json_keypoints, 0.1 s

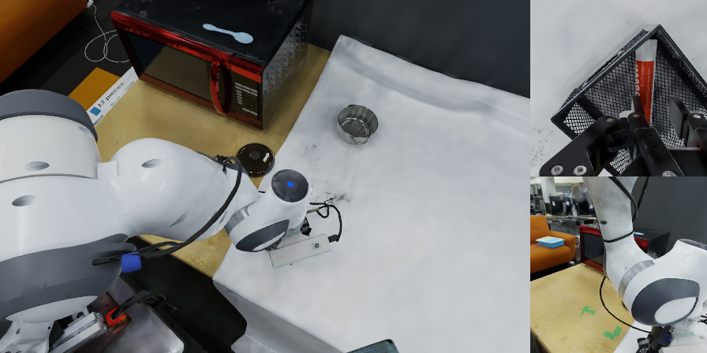R 525 -271 31, 1 1 -100, -85 53 0, 31. Camera 286 -415 943, 34 29 -89, 65 -76 0
{"arm": {"points": [524.0, -272.4, 150.8, 546.2, -284.4, 30.8, 503.3, -257.6, 30.8]}}

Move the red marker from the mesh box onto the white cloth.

{"arm": {"points": [531.7, -275.3, 137.7, 553.5, -289.0, 17.8, 510.4, -262.4, 17.7]}}
